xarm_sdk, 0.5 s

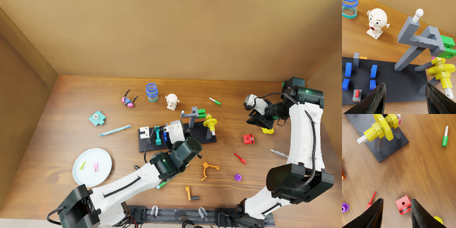R 361 -282 244, 22 37 -90, 89 -46 3, 32. L 307 -4 207, 85 -15 -51, 7 -92 39, 44. Camera 12 40 895, 49 1 -87, 3 -100 0
right.set_servo_cartesian([361.3, -282.1, 243.8, 178.0, -25.3, 63.5])
right.set_gripper_position(287)
left.set_servo_cartesian([306.8, -4.0, 207.5, 142.5, -50.1, 34.8])
left.set_gripper_position(396)

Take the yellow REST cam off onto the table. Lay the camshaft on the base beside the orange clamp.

right.set_servo_cartesian([385.1, -248.1, 212.4, 179.9, -26.8, 79.9])
right.set_gripper_position(283)
left.set_servo_cartesian([286.0, -67.4, 155.6, 128.0, -44.5, 50.4])
left.set_gripper_position(385)
